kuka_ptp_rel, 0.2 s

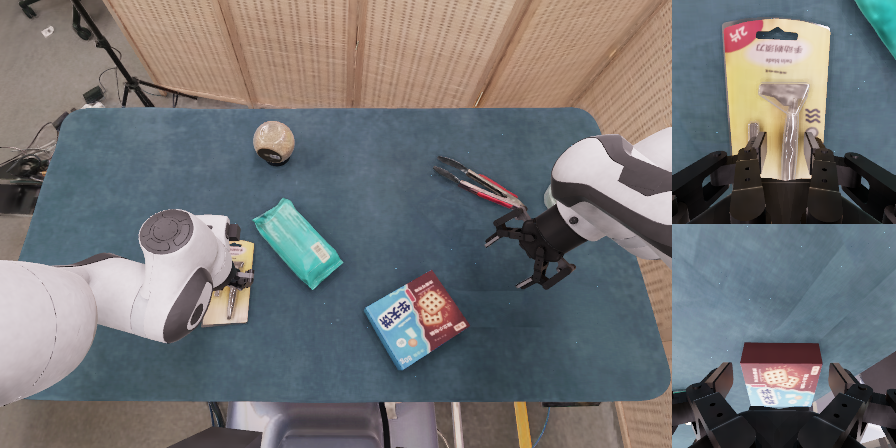R joints -25 17 10 -122 17 114 -16, 467 -301 132, -29 40 -87, -81 -59 0, 85. L joints 16 11 -15 -156 11 166 -59, 394 241 31, -1 0 -100, 8 -100 0, 34. Camera 247 2 837, 36 3 -93, 10 -99 0

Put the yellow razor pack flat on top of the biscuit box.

R: GRIP(84.7)
L: PTP_REL {A1 -0.27, A2 0.35, A3 0.34, A4 0.05, A5 0.27, A6 0.29, A7 -0.20}
